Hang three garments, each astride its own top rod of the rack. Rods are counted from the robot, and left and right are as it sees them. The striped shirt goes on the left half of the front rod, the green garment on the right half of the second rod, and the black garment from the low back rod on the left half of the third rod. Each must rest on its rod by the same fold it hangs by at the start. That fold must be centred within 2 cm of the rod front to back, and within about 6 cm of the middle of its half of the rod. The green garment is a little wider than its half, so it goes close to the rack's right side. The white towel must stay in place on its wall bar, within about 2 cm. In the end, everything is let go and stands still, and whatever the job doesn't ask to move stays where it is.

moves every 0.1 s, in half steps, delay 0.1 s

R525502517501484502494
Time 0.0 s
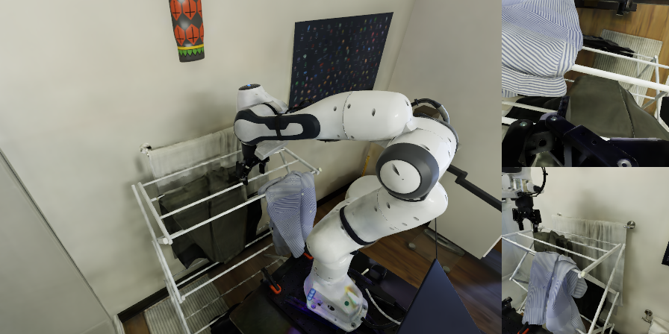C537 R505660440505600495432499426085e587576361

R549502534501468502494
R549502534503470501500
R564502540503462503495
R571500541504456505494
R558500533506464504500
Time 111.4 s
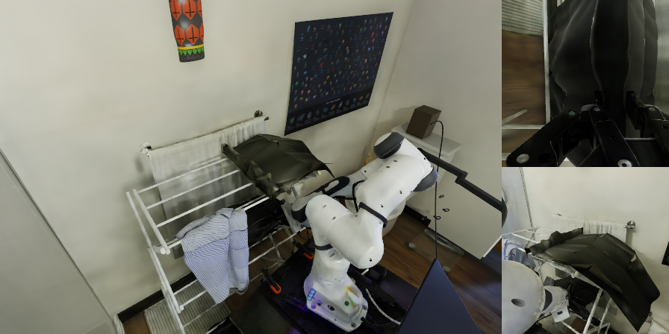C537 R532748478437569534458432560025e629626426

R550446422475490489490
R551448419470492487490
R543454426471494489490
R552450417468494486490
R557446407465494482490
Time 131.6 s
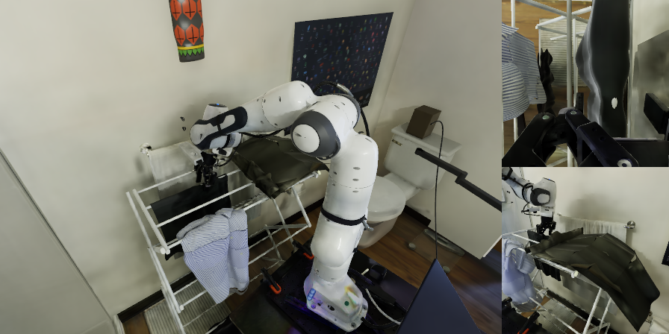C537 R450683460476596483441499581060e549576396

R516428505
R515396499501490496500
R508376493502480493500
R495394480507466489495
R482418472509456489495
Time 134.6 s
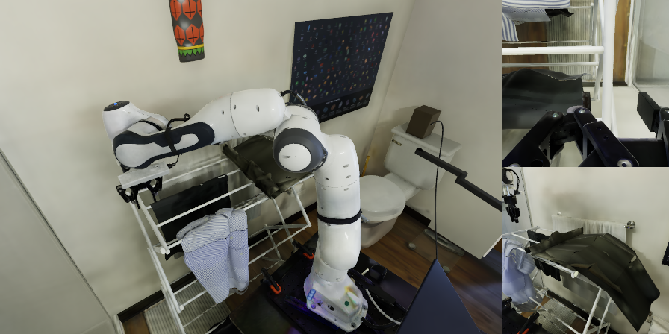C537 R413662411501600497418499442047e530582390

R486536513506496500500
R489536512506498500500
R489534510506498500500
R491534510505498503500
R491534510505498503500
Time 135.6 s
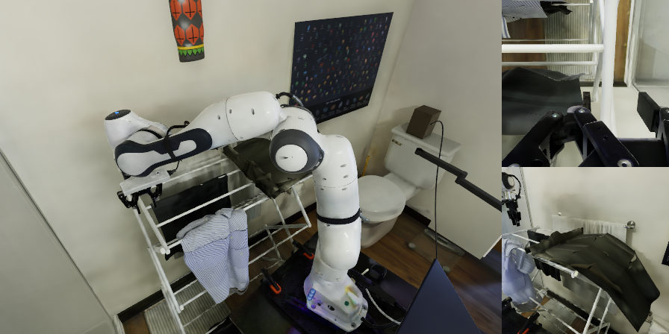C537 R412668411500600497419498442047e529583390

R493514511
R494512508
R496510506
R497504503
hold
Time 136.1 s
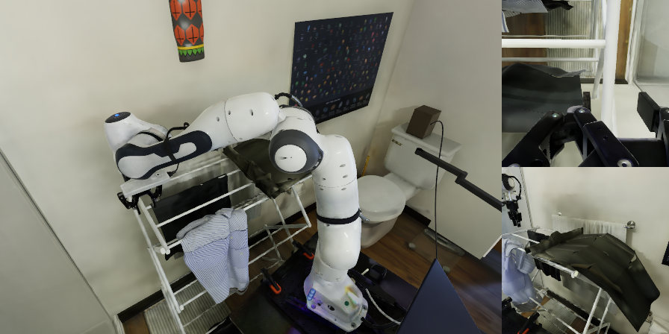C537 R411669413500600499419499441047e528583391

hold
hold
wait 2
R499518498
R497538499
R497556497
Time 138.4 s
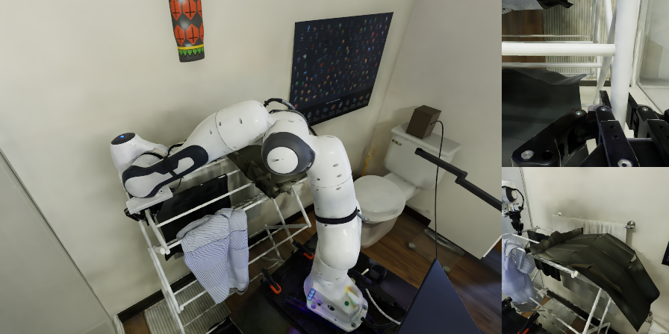C537 R410686413500600500419500441015e524586392

hold
R501498502
R501494504
R502490512
R503488520
R503488528500502500490
R503488535
R504488543
R504488549500504500490
R504488549
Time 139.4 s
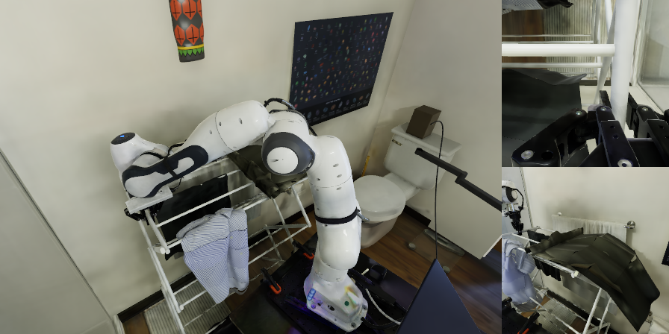C537 R410685413500600500419500442015e524586392

R505490551
R508492550
R512492547
R513494546
R514496548498502494490
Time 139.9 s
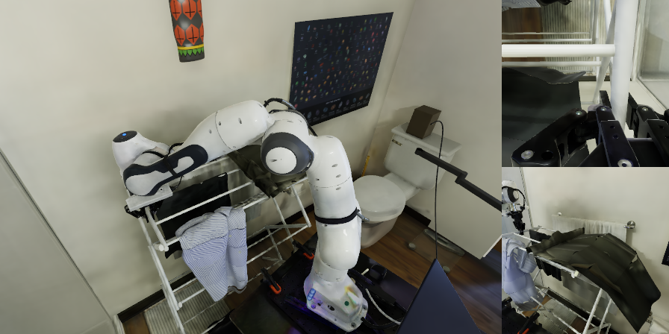C537 R409685416498600501418499443015e524586392

R515496545
R517496543498500494490
R520496540498500494490
R519496538498500494490
R519496538498500494490
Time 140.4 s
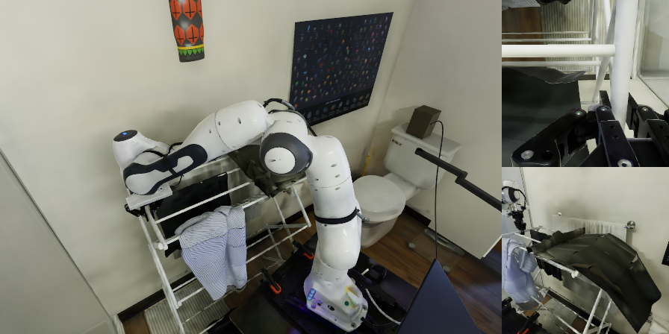C537 R408685418497600501417498444015e524587393

R521496537498500494490
R520496535498500494490
R520496535498500494490
R522496541498496494490
R525496544498494494490
R527496548498490494490
R531496553498488494490
R535496554497488492490
R537496553497488492490
R539498552497488492490
R540498550497490492490
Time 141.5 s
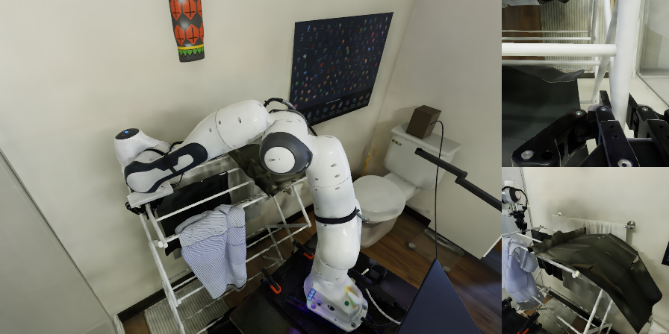C537 R408685420497600501418498443015e524587393

R541498547497490492490
R543500547497490492490
R542500543497490491490
R544500542499490490490
R543500540499490490490
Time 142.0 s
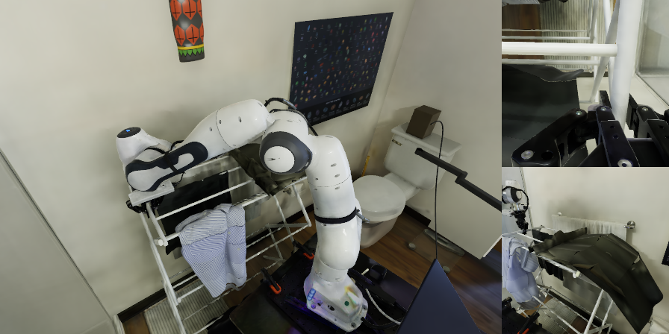C537 R408685421496600500418497443015e524587394

R543500540499490490490
R543500540499490490490
R543500540499490490490
R543500540499490490490
R543500540499490490490
R548502541499490490490
R551502544499490490490
R555504545499490490490
R558504546499490490490
R562506547499490490490
R565508548499490490490
R566508545499490490490
R566510545499490490490
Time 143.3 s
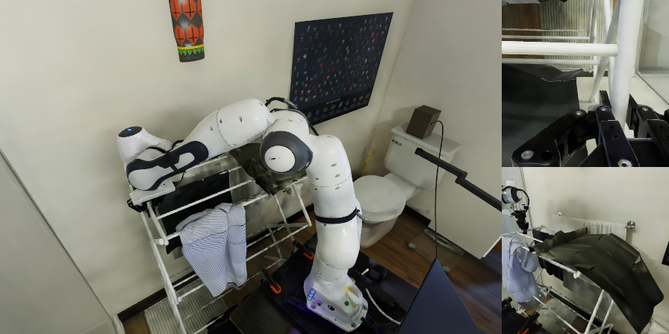C537 R409685422496600500418497443015e524586394

R565510541499492490490
R563510542499492490490
R560512541498492488490
R560512541498492488490
R558512540498492488490
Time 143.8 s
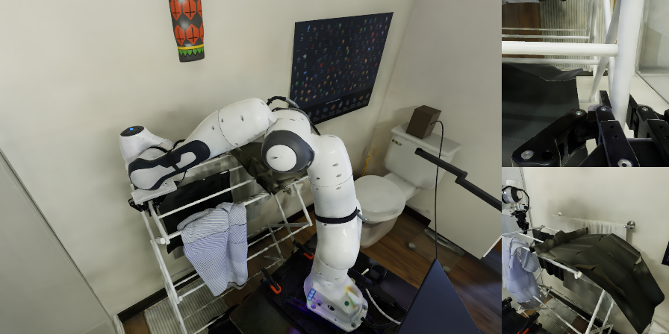C537 R410684422495600501418496442015e525586394

R558512540498492488490
R558512540498492488490
R558512540498492488490
R562514540498492488490
R568514540498492488490
R573516541498492488490
R575518542498492488490
R578518543498492488490
R578518543498492488490
R574518543498492488490
R568516540498492488490
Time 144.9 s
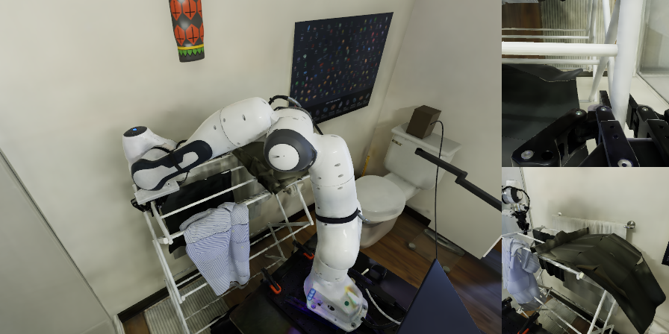C537 R412685423495600500418496442015e527585394

R556512536498492488490
R546510529498494488490
R538508525498496488490
R530508519498496488490
R522506516498498488490
R514506510498498488490
R508504506498500488514
R501502502498500488511
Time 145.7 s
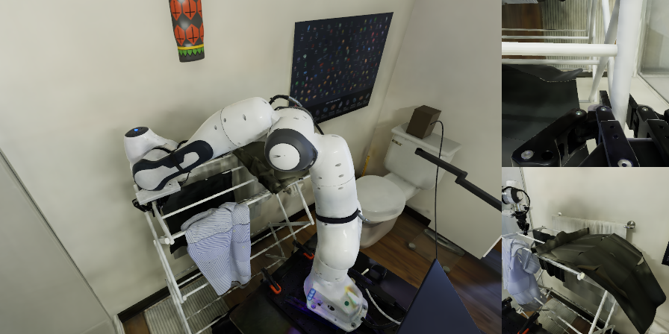C537 R413686423495600500418496443015e527585394

R496502499499500490536
R489500499499498492528
R488494502500498494525
R489490504500498494518
R492466507500498494514
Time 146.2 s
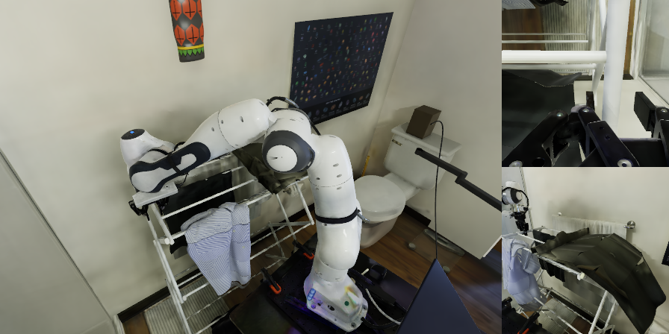C537 R411687421497600500417497444046e525586394

R495444510500496494505
R498414511500496494500
R502392512500496494500
R506372511500496494500
R510358509500496494500
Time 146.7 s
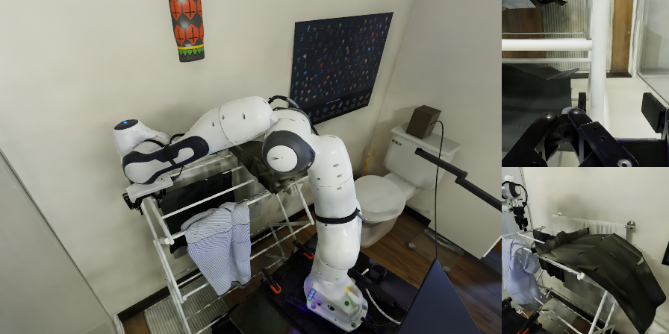C537 R409676421498600500417498444055e526585393

R511394507498496494500
R511434507498496494500
R511472507498496494500
R510492505497496492500
R510496505497496492500
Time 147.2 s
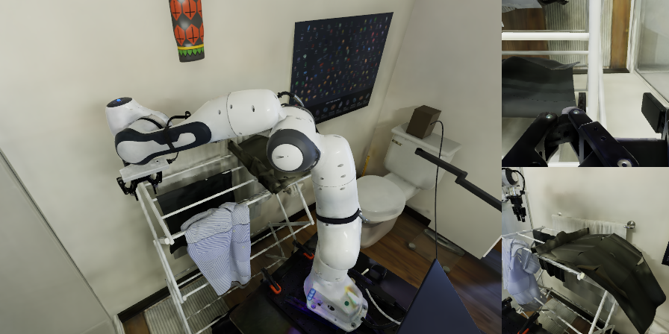C537 R409661421497600501417498444055e528584392

R508494506498496494500
R503494508
R501494508
R499498509
R498500507
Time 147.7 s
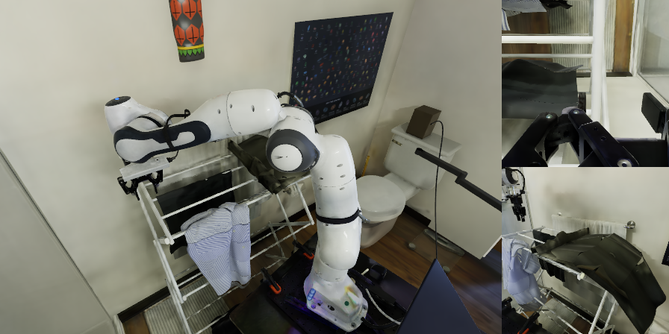C537 R411661421500600500417500444055e527584392

R499500504
hold
hold
hold
hold
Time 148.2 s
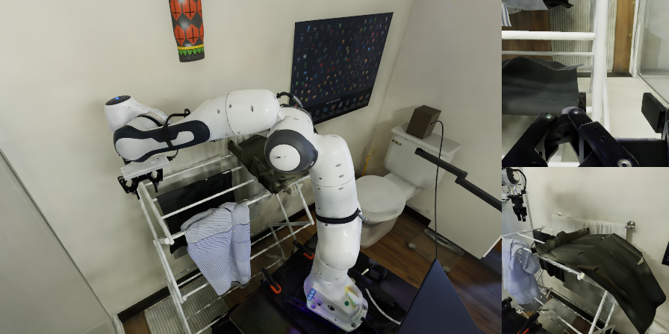C537 R410661422500600500418500443055e527584393

R534476520500500500506
R569450542500502500506
R601428563500502500510
R623414570498502501506
R624426560499502503508
R615442546
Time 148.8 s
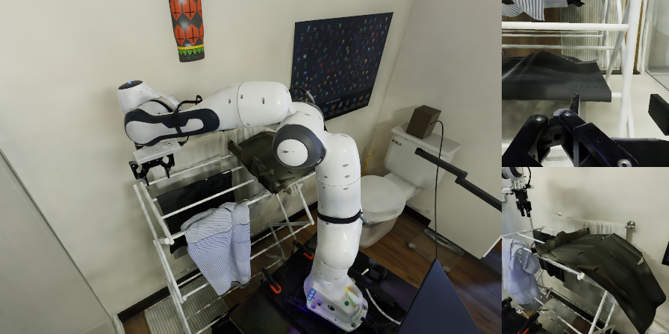C537 R421651433501600501418501443068e534581393

R604460534
R577480516
R576494519
R580502524
R589504533
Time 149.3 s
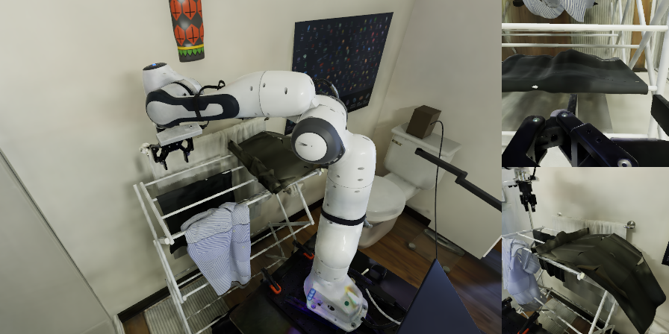C537 R436643442501600501418501443071e545576391

R574502526
R575502528
R577502529
R584506535
R570506527
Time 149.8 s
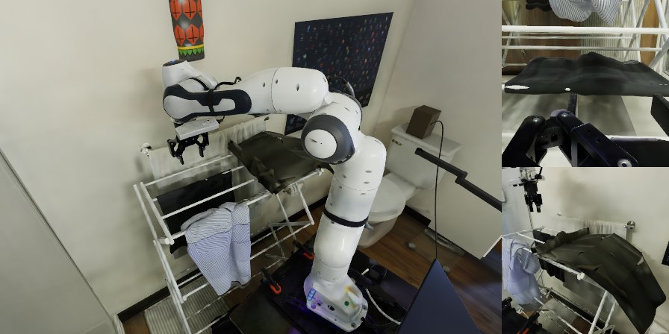C537 R449643450502600500418502443071e551574390

R571506529497502505500
R572506531498502507500
R578506537500500506500
R564506527500500506500
R567504530500500506500
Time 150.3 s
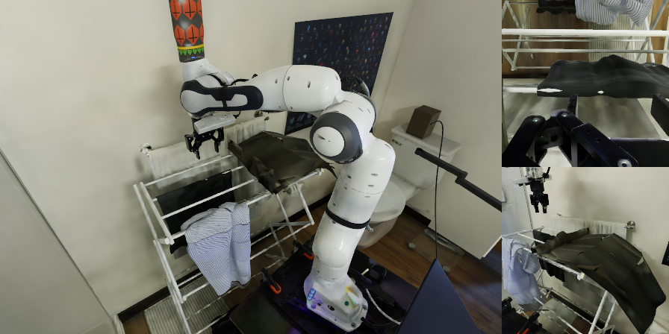C537 R462643459503600499417502444071e557573388

R570504531502500506500
R577506540502500506500
R564506533502500506500
R567506536504500505500
R570506540504500505500
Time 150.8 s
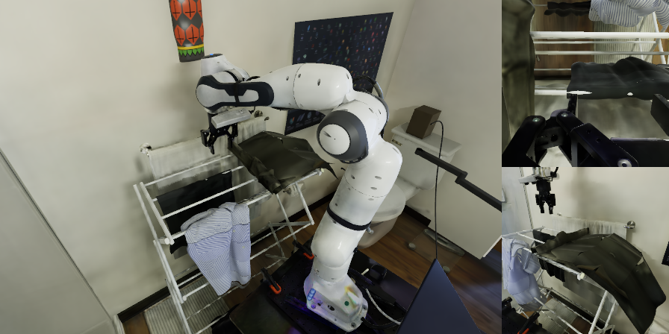C537 R474643466502600498417501444071e562572387

R579506545504500505500
R565506535504500505500
R568506538506500504500
R570506540506500504500
R574508545506500504500
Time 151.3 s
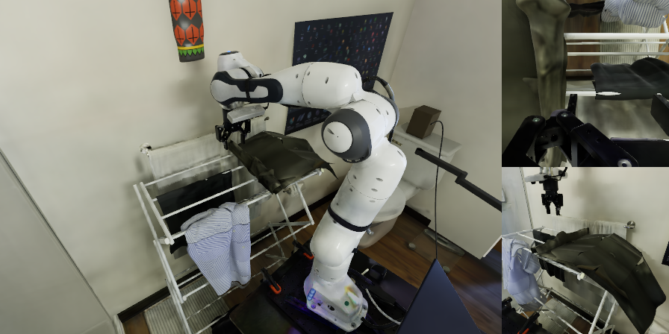C537 R487643474502600497417500444071e566572387

R563508538506500504500
R556508534506498504500
R546506529506498504500
R540506525506498504500
R537506523508500504500
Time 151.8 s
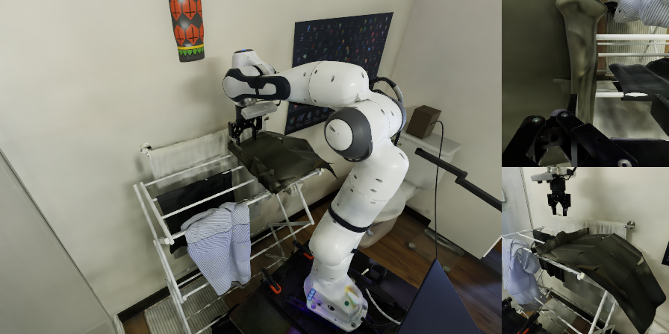C537 R497643481501600497417499444071e569572387

R532506519508500504500
R527506516508500504500
R522506514506500504500
R521506512505498503500
R521506512505498503500
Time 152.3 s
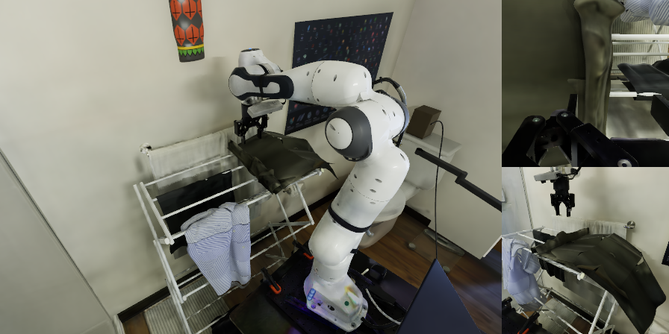C537 R502643484501600497417499444071e569572387

R521506512505500503500
R516506511505500503500
R511506507505500503500
R508506504505500503500
R505506503507500502500
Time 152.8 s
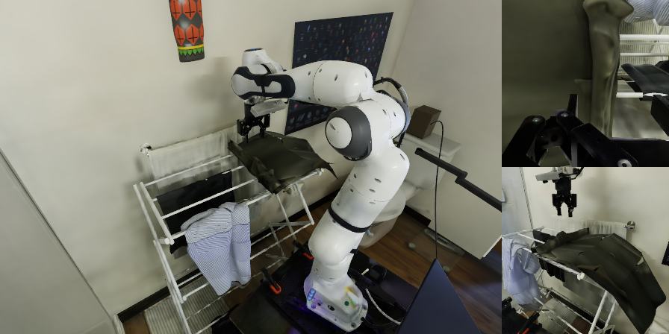C537 R505643485501600497417499444071e570572387

R505506503507500502500
R505506503505500503500
R503504501
hold
hold
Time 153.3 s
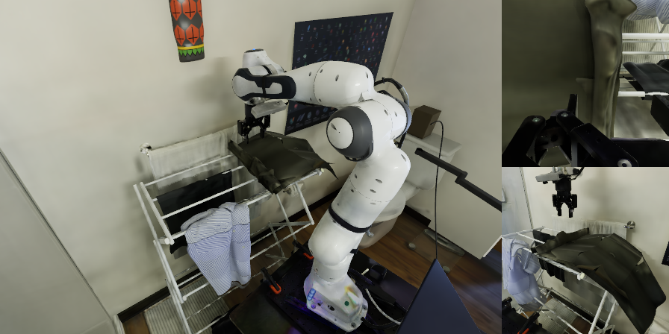C537 R505644486501600498417500444071e570572386

hold
hold
hold
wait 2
R498526501
R496552499
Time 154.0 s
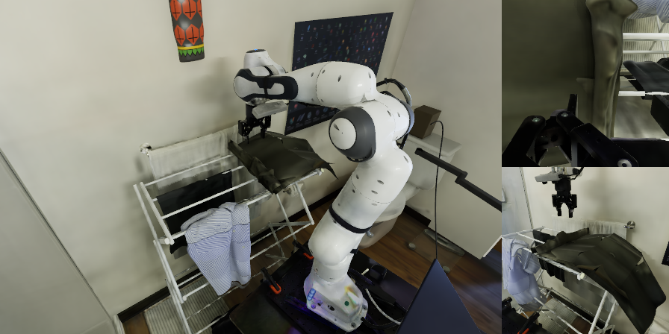C537 R506644486500600499417500444071e571572386

R495576497
R495588497
R495586497
R496580499
R496570499
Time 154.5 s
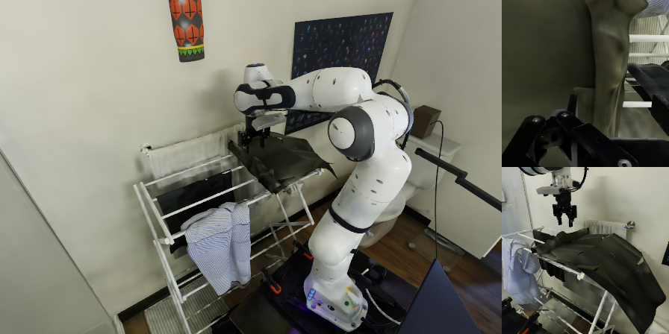C537 R505657485500600499417499444071e571572386

R496560501
R496540501
R496534501
R495528504
R495528504
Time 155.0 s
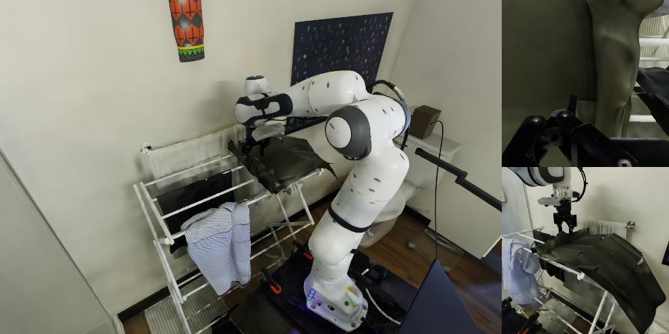C537 R505666485500600499417500443071e570572387

R495522504
R495522504
R495520504
R495522504
R495524504
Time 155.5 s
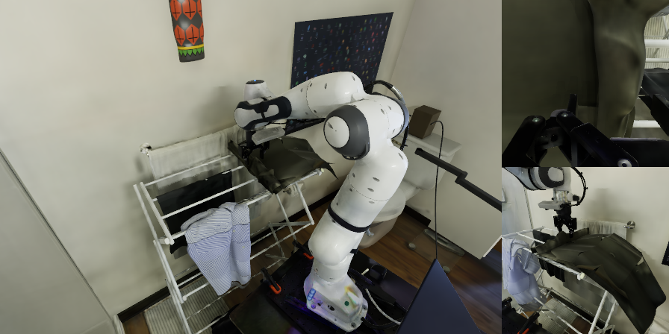C537 R505670485500600500417500444071e569572388

R495522504
R495516504500502500460
R495510504500500500460
R494506502500500500460
R494504502500502500460
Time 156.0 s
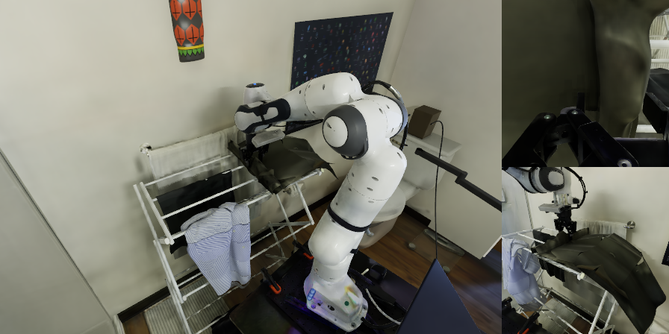C537 R505672485500600500417500444053e569572388

R494502502498502501460
R497502503498502501461
R497502503498502501470
R497502503500502500471
R497502503500502500471
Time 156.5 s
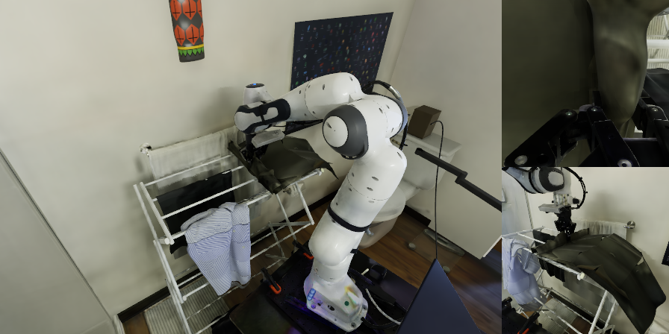C537 R505673485500600500418500443029e569572388

R497502503500502500471
R497500503
R497500503
hold
hold
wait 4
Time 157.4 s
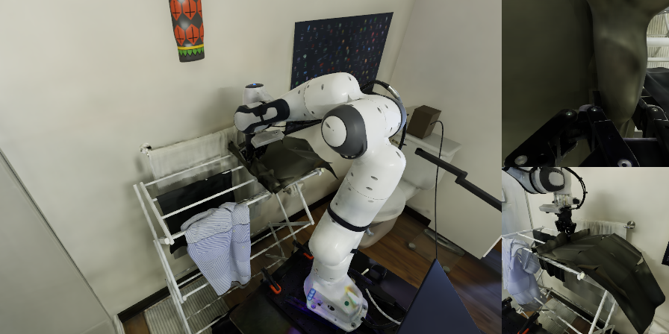C537 R505673485500600500417500444029e568572389

hold
hold
R506464504
R513430508
R520400510
R528378507
